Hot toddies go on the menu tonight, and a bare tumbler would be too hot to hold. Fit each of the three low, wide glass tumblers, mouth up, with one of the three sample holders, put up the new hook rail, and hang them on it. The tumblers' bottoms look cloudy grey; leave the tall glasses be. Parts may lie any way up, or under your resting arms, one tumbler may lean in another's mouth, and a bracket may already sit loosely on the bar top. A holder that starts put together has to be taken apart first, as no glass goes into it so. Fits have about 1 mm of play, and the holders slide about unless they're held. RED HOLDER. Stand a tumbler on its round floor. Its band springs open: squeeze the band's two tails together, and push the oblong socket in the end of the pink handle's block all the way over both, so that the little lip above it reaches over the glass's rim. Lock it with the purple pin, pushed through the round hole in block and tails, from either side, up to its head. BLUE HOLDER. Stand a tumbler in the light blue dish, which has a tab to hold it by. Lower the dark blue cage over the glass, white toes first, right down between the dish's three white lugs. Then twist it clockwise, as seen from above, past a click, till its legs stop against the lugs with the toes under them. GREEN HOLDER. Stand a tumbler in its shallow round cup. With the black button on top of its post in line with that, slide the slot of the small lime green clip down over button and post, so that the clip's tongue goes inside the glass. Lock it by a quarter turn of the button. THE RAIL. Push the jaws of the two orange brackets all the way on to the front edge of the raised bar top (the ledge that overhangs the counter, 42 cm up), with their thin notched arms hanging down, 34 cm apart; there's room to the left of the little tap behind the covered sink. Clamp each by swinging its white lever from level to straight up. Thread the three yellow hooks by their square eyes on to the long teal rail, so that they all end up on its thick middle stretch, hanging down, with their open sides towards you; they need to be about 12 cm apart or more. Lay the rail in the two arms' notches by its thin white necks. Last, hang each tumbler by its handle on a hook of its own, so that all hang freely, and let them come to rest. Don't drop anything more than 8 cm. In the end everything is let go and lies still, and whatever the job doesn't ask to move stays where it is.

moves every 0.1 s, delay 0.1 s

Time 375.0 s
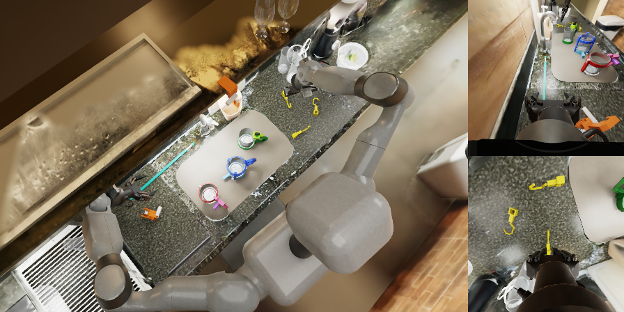C573 R571808425492597521405499469020e620675351 L408804311546577545570500428089e419707212

L494503504
L495502504
L495502503
L496502503
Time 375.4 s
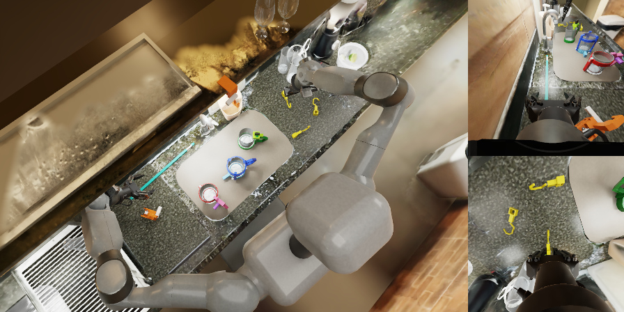C573 R571808425492597521405499469020e620675351 L406805312546577545570500428089e419709215

L496502503
L497502503
L496502503
L496502503
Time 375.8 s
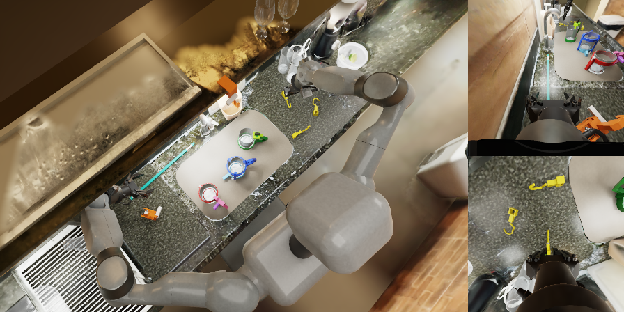C573 R571808425492597521405499469020e620675351 L404807314546577545570500428089e419710217

L496502503
L496502503
L496502503
L496501503
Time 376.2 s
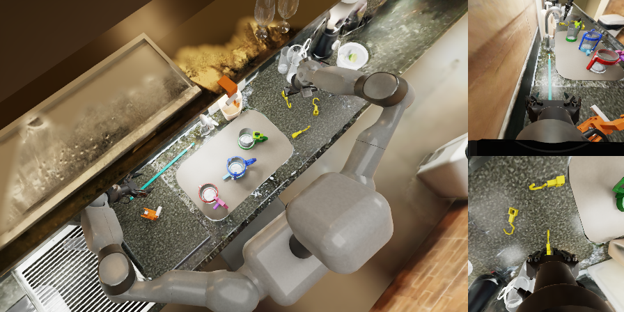C573 R571808425492597521405499469020e620675351 L403808315546577545570500428089e419711219

L497501502
hold
hold
hold
